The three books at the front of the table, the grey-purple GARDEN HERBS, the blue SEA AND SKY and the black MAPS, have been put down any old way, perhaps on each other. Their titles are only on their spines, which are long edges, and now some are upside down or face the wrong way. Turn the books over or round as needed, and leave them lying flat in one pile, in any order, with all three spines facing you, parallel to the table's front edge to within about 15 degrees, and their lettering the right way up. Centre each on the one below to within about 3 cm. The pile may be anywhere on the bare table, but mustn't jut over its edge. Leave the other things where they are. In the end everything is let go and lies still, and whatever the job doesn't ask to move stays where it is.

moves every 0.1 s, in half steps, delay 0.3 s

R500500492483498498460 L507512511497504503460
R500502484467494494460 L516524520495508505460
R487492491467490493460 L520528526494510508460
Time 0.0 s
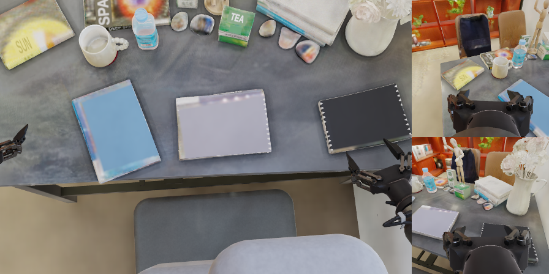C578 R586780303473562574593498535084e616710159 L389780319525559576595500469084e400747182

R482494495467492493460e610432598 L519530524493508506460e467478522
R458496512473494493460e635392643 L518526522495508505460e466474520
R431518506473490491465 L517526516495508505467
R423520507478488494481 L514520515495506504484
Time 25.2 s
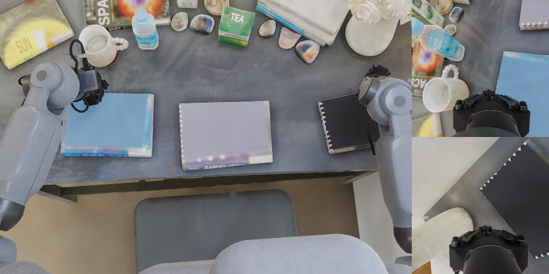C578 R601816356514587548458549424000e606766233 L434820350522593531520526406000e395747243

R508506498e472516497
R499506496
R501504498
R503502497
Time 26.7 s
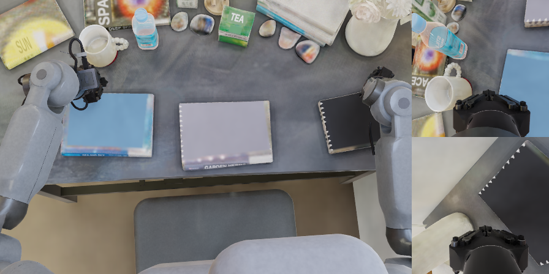C578 R603823357514586548456549425000e599770231 L433825353522592532520528406000e397749243

R501530458 L502526462
R505512436502504499500 L502510446502502499500
R509502427505504496500 L499498438506502500500
R509508419503506497500e472504412 L502500431506502500500
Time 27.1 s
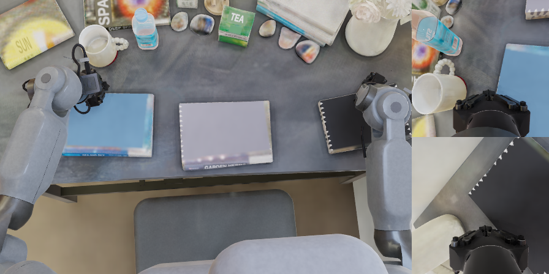C578 R603829353514586548456549425000e594772226 L433831350521592531520527406000e397750240

R505512436e468504438 L507502448
R501514435500504500500 L506504446502504499500
R502512425502506499500 L504502439506504500500
R501514435 L504504447
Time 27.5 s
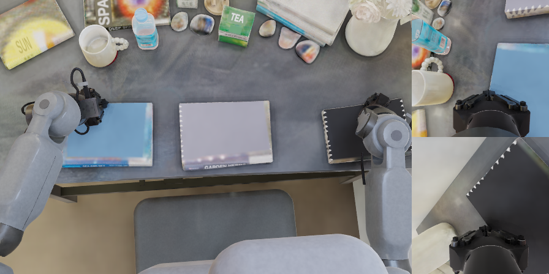C578 R606827341518583552455554429000e591772211 L433830338522591536519532407000e392748227

R499516444498504501500 L507506442500502500500e488490449
R500516446 L505502434504502501500e484482436
R496488464 L504504439
R494458485 L506506453500502500500
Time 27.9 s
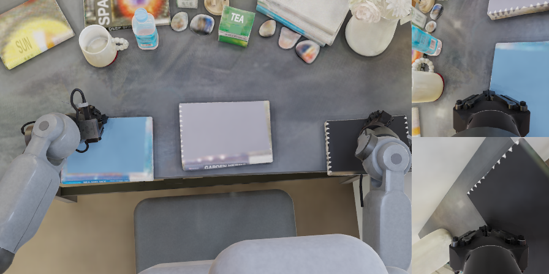C578 R607827332521581554454557432000e589771202 L434830329522589539518535408000e388745219

R495446505 L506504467
R470432504510500491540 L503466489500502500500
R438428486513502486540 L504428507502502501500
R415444478509500489540e447504467 L506430490514504506540
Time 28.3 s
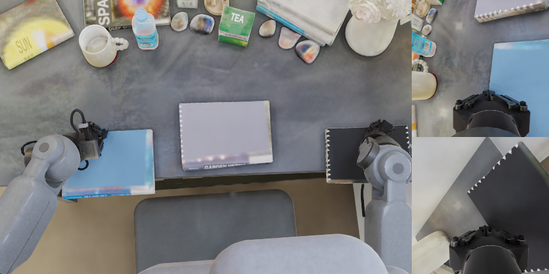C578 R606821327520583551453554431000e588770198 L434830321522589541517538409000e386741211

R424458479508498492540e440506471 L513454455520506511540
R426464479507500496540 L521478424516508512540
R450476485506500498536 L516482454512506507540e494472454
R453474482507498494521 L514482453512506507540e496472454
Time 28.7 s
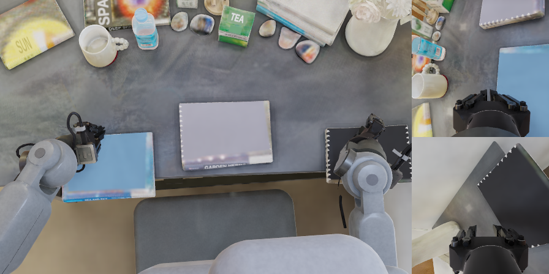C578 R595809324530576557458564436053e584769194 L434819317518586547513545412029e382735206

R457464470509500487509e457488458 L511476443518506512535
R439460465509498489500e449484452 L517476427518508512520
R456478475 L516486452510506506508
R480482464507496494500 L511490451512506505500e503472458
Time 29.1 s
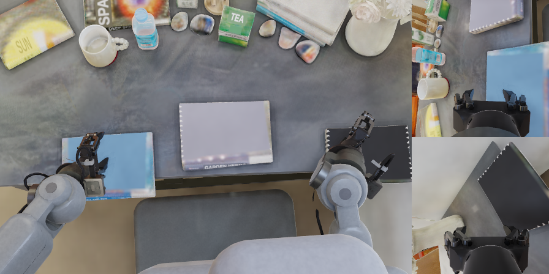C578 R587802320536571561463571440088e577768188 L435815306514581557505556418082e380726196

R500470446512494484500 L504482447521508509500e507460442
R500476432510494483500 L513492428519508507500
R517488433508492483500e512416401 L506496440520510505500
R532494435508492483500e515404405 L502504446519510503500
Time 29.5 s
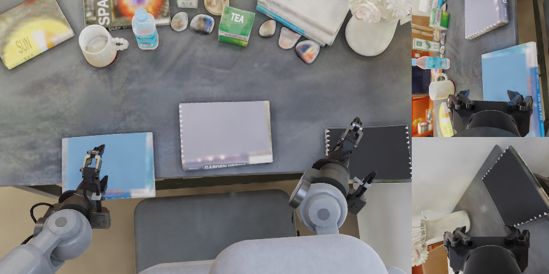C578 R583796313540563567470578445088e574761176 L437811296512574566497567425089e378716188

R547500429506494484500 L494510448519510503500e527480439
R529504455502496491500 L494510464509504502500e528496445
R532508458502496491500e504436455 L486516473508504500500
R542504455509492489500e503418449 L488512480520512497500
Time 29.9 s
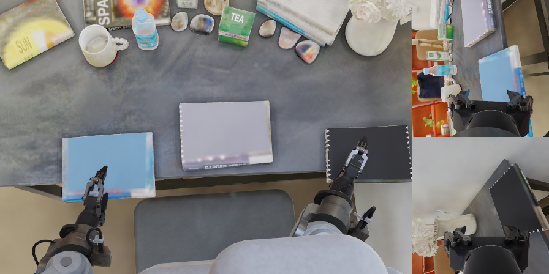C578 R589794300543552574483585450088e577743158 L438811284516563576490578438089e381709177

R555518435509494487500 L480528466520512497500
R537518454502498491500 L485522475510506497500
R526534460505498495500 L486526479508506498500
R525538464515494496500 L488522485517510493500
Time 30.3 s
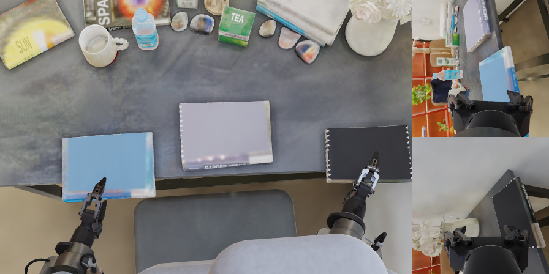C578 R596794292543544579492589455088e579730149 L436813280523552582487585449089e384709171

R537562446513496494500e528476496 L480534479519512493500
R526540466507498494500e541488505 L484524486510506497500
R509548479506496498500 L484524486510506497500
R502556485515494502500 L488520487519512493500
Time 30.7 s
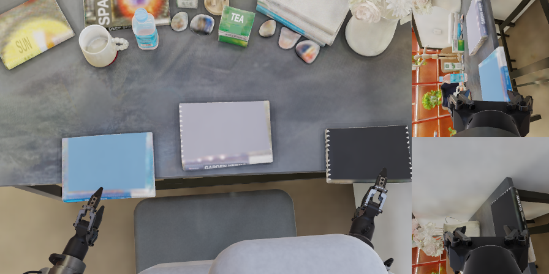C578 R602800286542534584495593464088e580724146 L435816277531542585488591460089e386711170

R510570476515498502500e525534522 L478534481515510496500
R510548485509500502500e542526524 L482524488510506497500
R497540497506494500500 L489518491510506497500
R498534499511496501500 L492514492510506497500
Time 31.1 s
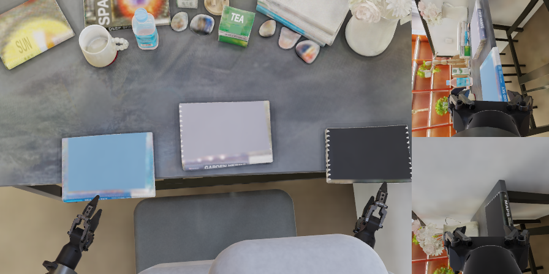C578 R604811281541527587495596473088e583726148 L432820274538532587489595470089e388717169

R502538493509498502500e525526522 L489518491508506498500
R500530494507500502500e534520524 L492512494508504498500
R496522499 L495510495506502498500
R496516501504498501500 L498508494503504497500
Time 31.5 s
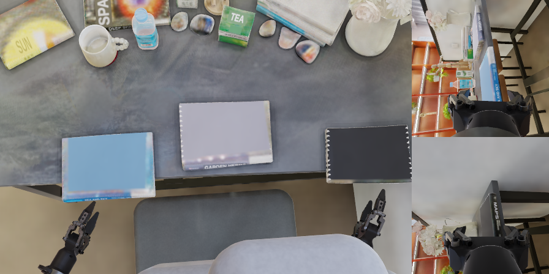C578 R604818279539522590495598478088e587731152 L430823272543525587490597477089e390722170

R498514501 L497506497504504499500
R499516498502498501500e526510518 L498506499504502499500
R498512499e530510519 L499506498503502497500
R497512503504496499500 L499504498504502499500
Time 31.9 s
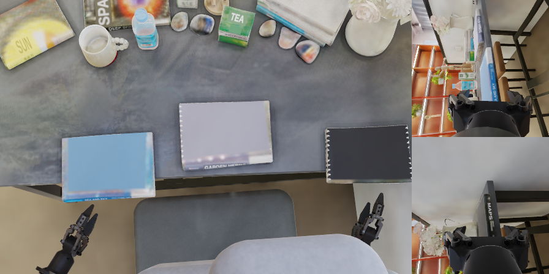C578 R604822279537520591495598481088e591734155 L429825271545522586490598481089e391726170

R499508502 L498504499504502499500
R498508501
Re510502508
Re512502507
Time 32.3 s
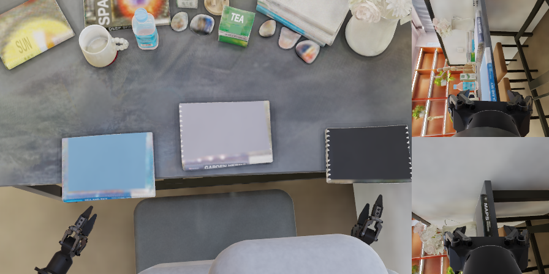C578 R605824278536518591495598483088e594735157 L429825271547519586491598483089e392728171

R497498503
hold
hold
hold
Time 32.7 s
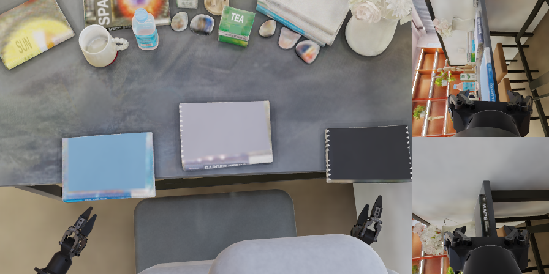C578 R604825278536518591495598483088e594736158 L428826271547519586491598483089e393729171

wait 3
R474500511502514499500 L501508525513500494473
R448502523504526499500 L501518548525498487473
R447508542516518500483 L494522554518496491464
R475516553525508493483e456586560 L490520546510498497478
R497524549516504491470e490568563 L491508544506500498488
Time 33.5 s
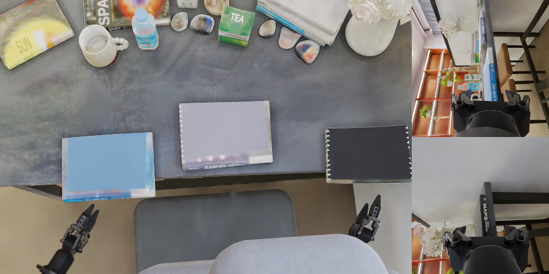C578 R600824280545516588495599484088e590741160 L430826276548507588497600494066e396735174

R495518549509500493479 L495508541503500497500
R498508544507500496487 L496504524502500499460
R499506542 L498502507500500500460
R499502525502500499460e513516523 L499504498500500500468
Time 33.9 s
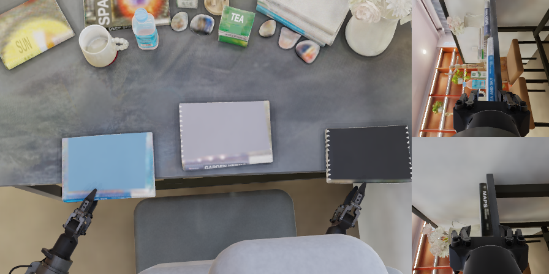C578 R597827290548503588499600497057e582754168 L429828285547501588500600499045e400745179

R500502508501500498460e514506513 L499500498500500500486
R498504501499498498460 L499496502502500499486
R498496501502500499472 L499494502502500499486
R499496502500500500472 L499496502
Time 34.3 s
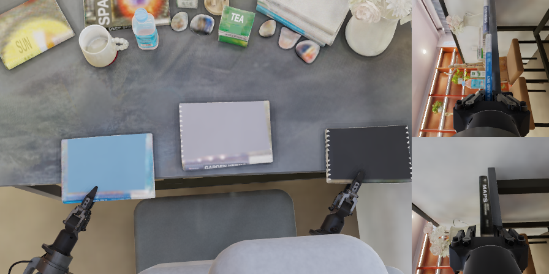C578 R597828295549501587500600499028e583758173 L429830285547501588500600499015e401747180

R501496502500500500472 L499496502
L499496502
hold
L502468501
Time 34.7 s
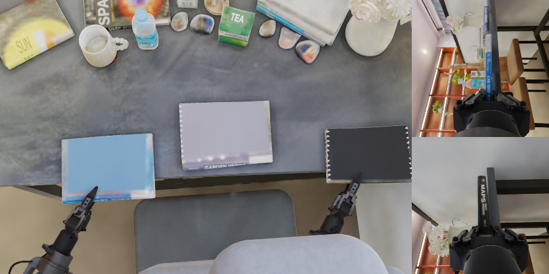C578 R597828295549501587501600499028e583758173 L429829285547501588500600499015e400745179

L507438502
L513426501
L513452501
R491456505501496498490e533480491 L540454501
R480412510500492494490e551460475 L566442505
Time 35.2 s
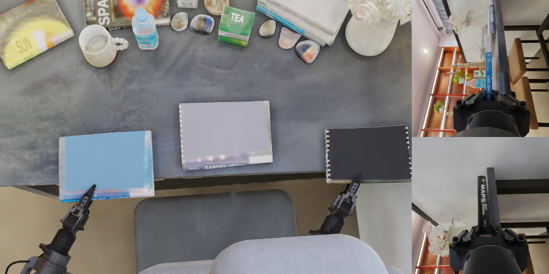C578 R597828295548501587500600499028e585757173 L429820286547501588500600499015e397740177

R462414519500484492490 L583454506499500498490
R453440519499480490490 L577480510
R451456518499478488490 L576496506
R468470513500486492490e505486488 L551498503
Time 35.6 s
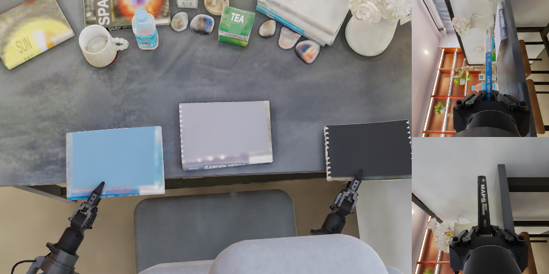C578 R593816297544499590504600499028e590753171 L440811287547501588499600499015e396735173

R468470513500486492490e498486484 L549496505
R464464514497486488490 L560502508498498501490
R454454521499480488490 L579498507
R467466515500486494490e501488489 L551496505
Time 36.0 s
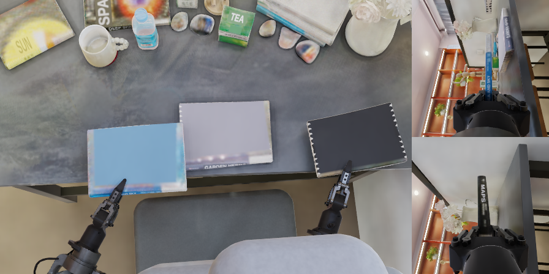C578 R585810300532498595512599498028e596749170 L451811289547502589499600498015e399737171

R468468513500486492490e491488482 L550496507
R466464513497486488490 L562500508
R456454520499482488490 L579498507498500499490
R469466515502488491490e499490490 L549498505
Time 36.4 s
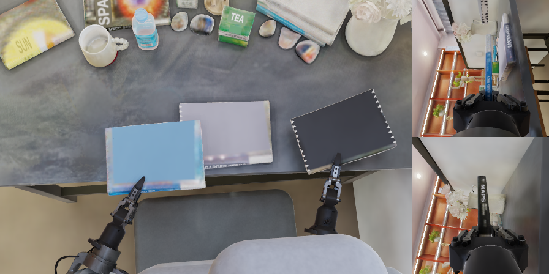C578 R576803303520498598519598498028e599746168 L463811290546502589499600498015e404741170

R468466513502486491490e489490482 L549494505
R467464515497486490490 L562500508
R458450522499482488490 L581496507
R471464514502488493490e495492489 L551498505
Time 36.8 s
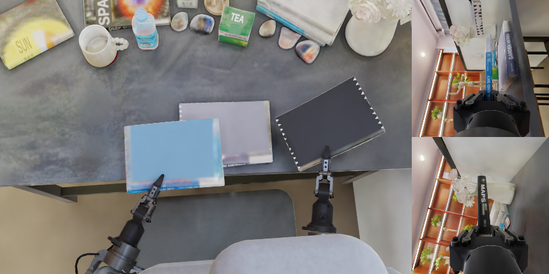C578 R568797306508498600527596499028e602743168 L474811291545504589499600496015e409746170

R468466513500488494490e483494482 L549496505
R469464517497488490490 L562500508498498501490
R460448521501484489490 L574498506
R471460516502488491490e493494491 L551496505
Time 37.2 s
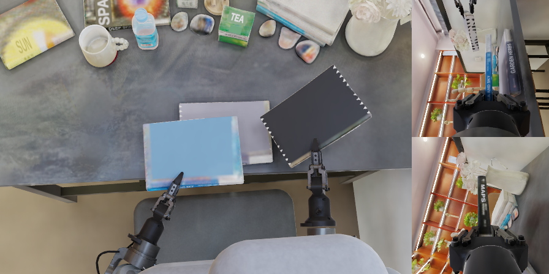C578 R560791309497501600533594501028e604741167 L486811293545503589499600497015e414750170

R488480508501494498490e469500477 L538498504
R509494502 L538502504
R509496502 L542500501
R504496501 L532500502
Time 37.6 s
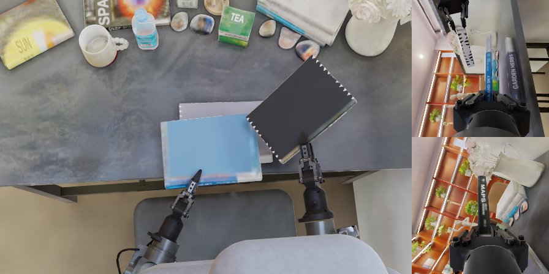C578 R554784312487501599538592504028e604740166 L496811294545504589500600496015e420754170

R504496501e473502487 L527500501
R502496501e471504485 L523500500
R506498500 L521500500
L517502502
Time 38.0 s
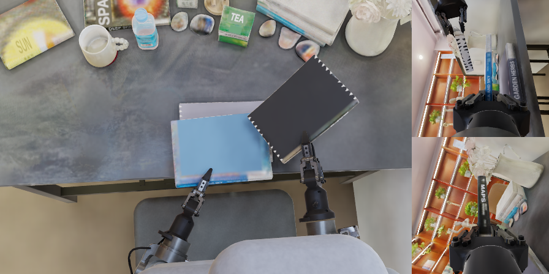C578 R554784312487501599538592504028e600740164 L503810295545504589500600496015e424757171

L516500500
L518500499498500501490
L518500499
L513496501
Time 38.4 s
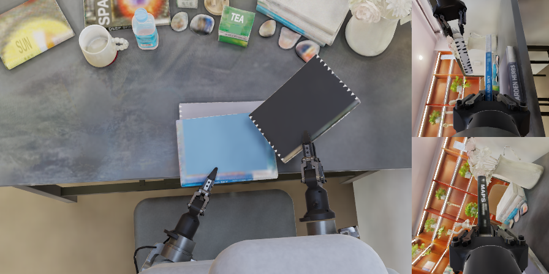C578 R555784312488501599538593504028e598740163 L506811295545504589500600495015e426758171

L506498500
L504498499
L506498498
L506498498
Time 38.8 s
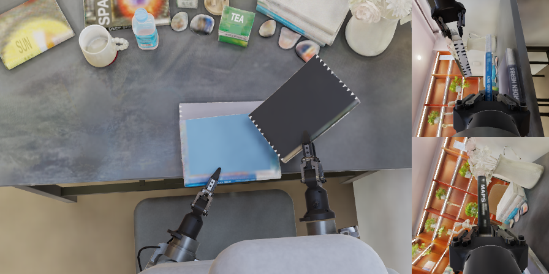C578 R555784312488501599538593504028e598740163 L507811295545504589500600495015e426758171

L506498498
L504498499
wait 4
R500500500502500477490 L494530500496502499490
R500500500506500455490 L488560501494504500490
R500498500504500470490 L488548501
R499500502502500470490e481504493 L492528502
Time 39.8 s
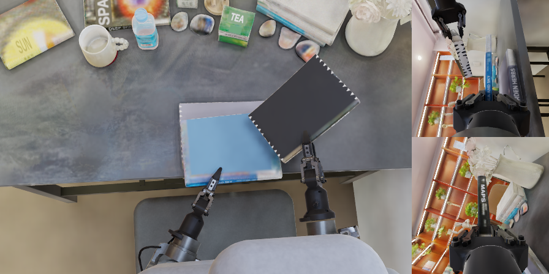C578 R555784312488501599545589505028e598740162 L508812295546505589501600494015e427759172

R501498502506500455490e476504490 L497518503
R507498502507504448490 L497514503500500500540
R509500502506504446490 L497506503500500500540
R506498500507502448490 L498504501500498500540
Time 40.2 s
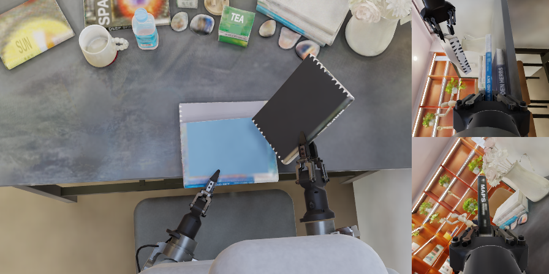C578 R554784312487501599573568509028e596740162 L506820295547507588500600492018e427760174

R506498500507502448490 L498506501498500501526
R506500500507504450490 L497508474495508504513
R508500500507504450490e505502503 L496506447493514506505
R509500502507504448490e519500509 L498506432492516508500
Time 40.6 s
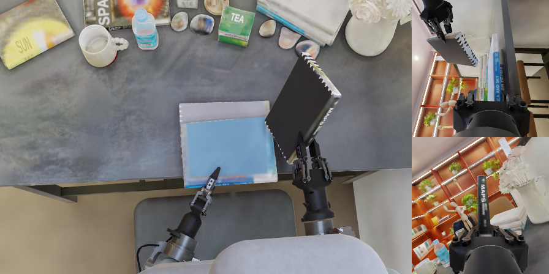C578 R554784312487501599594533512028e593741160 L506820295547507588500600493065e425759173

R501496502507500448490 L502504433492518508500
R501494502507500450490 L518508460493516506460
R509494502507502448490e517500510 L534512487495512505460
R511496501507504448490e531500514 L541512499495512505460
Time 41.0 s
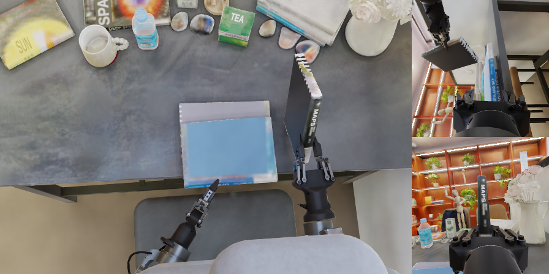C578 R554784312487501599599493513028e593741160 L506821284556514581493599488062e420756172

R501490502509500450490 L541514499495512504463
R499490502509500450490 L522508519499506502475
R505494503508502448490e525502514 L506504538498502501491
R507492502509502450490e534500520 L497502549
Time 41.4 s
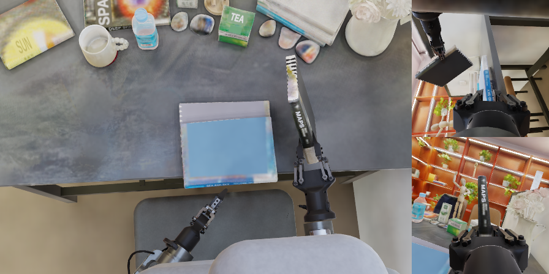C578 R555784312488502599588454512028e595741162 L513823283562518576489598486005e418756175

R499488502511498449490 L493502552
R501490502511500449490 L492502552
R504490501508502448490 L492502548
R502490501508500448490e530498517 L492504539
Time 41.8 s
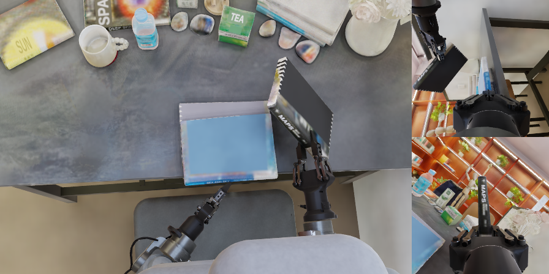C578 R555784312489502599563423509028e598741163 L514823292563518575489598485000e419759179

R499486502511500449490e537498523 L492504531
R471496493509488466490 L473492499
R447514481506478486490 L453480472499496502500
R457516481504482493490 L459484466
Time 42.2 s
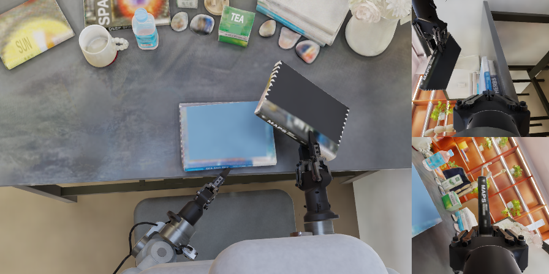C578 R556785312490503599532405506028e602741165 L514823298563518575489598486000e418760181

R462514483504484493490 L459480472495496504540
R456512483506480490490 L442476479493494506540
R456516483506480490490e534502532 L442476479493494506540
R458516483504482491490e534504534 L444474478493494504540
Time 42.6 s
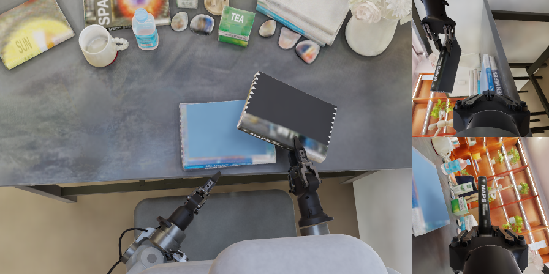C578 R547790308477503597522403508028e607741169 L505819293561520576488598484009e413755178

R452516482506480490490 L440472477491494507540
R454514484504480493490 L443474480491494507536
R456516483504482493490 L445472480493494504520
R456514483506482492490 L442474479493494506508
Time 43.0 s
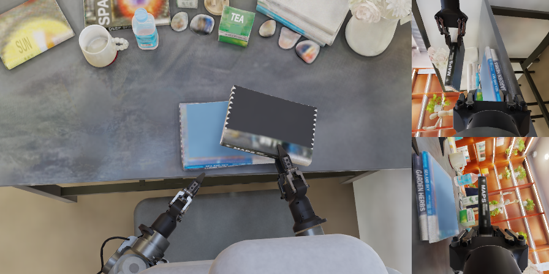C578 R537795304464505593513401510028e612741174 L493814289557527578484596478070e404745173

R458514483504482493490e524508535 L447478479493496506500
R477506492503490497490e520504528 L469486486495498504500
R479500493503490497490 L474490488497498503500
R478500494503490497490 L472490489497496503500
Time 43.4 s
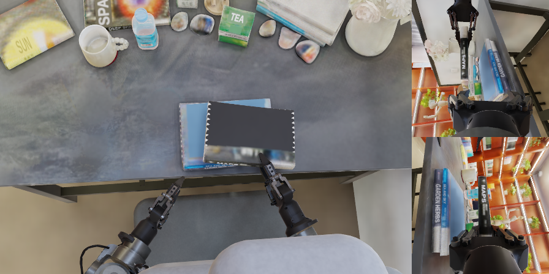C578 R528801300452507587505401511028e615743179 L481808285553533578482594472089e396733171

R478500494503490497490 L472492489497496503500
R484500494504494499490 L478492489497498503500e477470508
R486496495504494501490 L481494493e480474510
R488494495504496501490 L486494494496500501500
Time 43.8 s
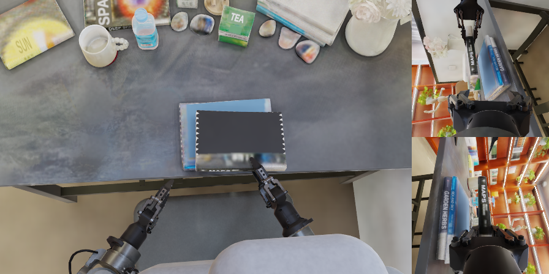C578 R524803299446509584500401511028e617744182 L476806283551535579481594470089e391726171

R489492499504496501490 L486498494
R489494499504496501490 L486498495499498502500
R489494499504496499490 L486498494
R491494496 L488496493499498502500
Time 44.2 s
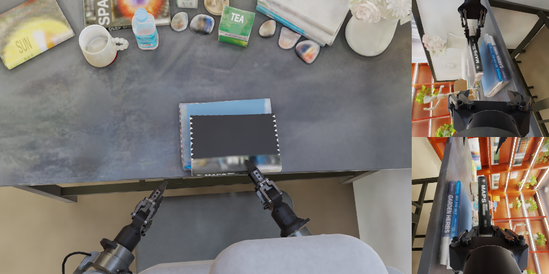C578 R522804298444509582499401510028e617744183 L473804282550537578481593469089e388722172

R493490498 L491500496
R496488501e507500511 L495502497
R499488502e509500510 L496504499
R499488502 L496504499
